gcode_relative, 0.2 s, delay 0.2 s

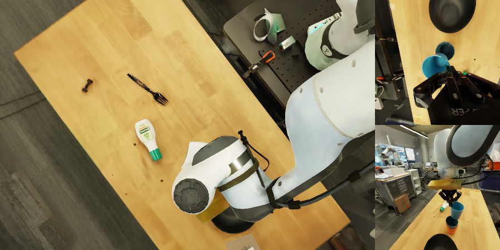R 547 66 210, -14 1 -99, 99 1 -14, 4. Camera 545 -34 1166, -3 -3 -100, -81 58 1

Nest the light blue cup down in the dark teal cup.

G91 G1 X2.2 Y6.0 Z-1.6 A-0.2 B0.0 C0.0 S0.2
